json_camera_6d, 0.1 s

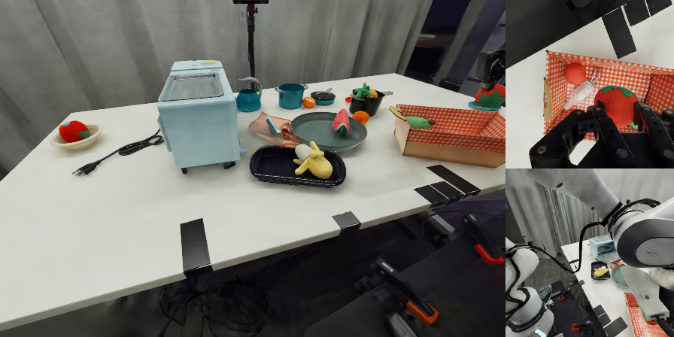R 570 -175 488, 3 78 62, -98 -9 16, 35. Camera 375, -3 -78 -62
{"arm": {"position": [0.570, -0.175, 0.488], "rotation": [-0.177, 0.614, -0.769, -0.984, -0.085, 0.159], "gripper": 0.035}}

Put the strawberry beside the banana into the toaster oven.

{"arm": {"position": [0.554, -0.184, 0.501], "rotation": [-0.107, 0.632, -0.767, -0.994, -0.062, 0.087], "gripper": 0.000}}
